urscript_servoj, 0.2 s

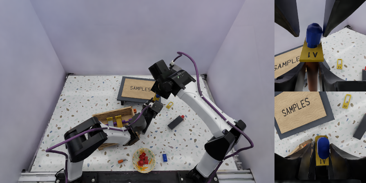R joints 36 100 110 -69 30 59, 360 -112 280, 65 -13 -75, -44 -87 -24, 37. L joints -60 111 55 68 -31 20, 348 -92 217, 87 -47 16, -43 -87 -23, 22. Camera -110 21 871, 62 -2 -78, -2 -100 2
servoj([0.6364, 1.7385, 1.9272, -1.2069, 0.5227, 1.0337]) # right
rq_move(144) # right
servoj([-1.0426, 1.9370, 0.9587, 1.1788, -0.5336, 0.3474]) # left
rq_move(190) # left

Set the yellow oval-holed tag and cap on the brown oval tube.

servoj([0.6356, 1.7276, 1.9281, -1.2154, 0.5150, 1.0309]) # right
rq_move(145) # right
rq_move(255) # left
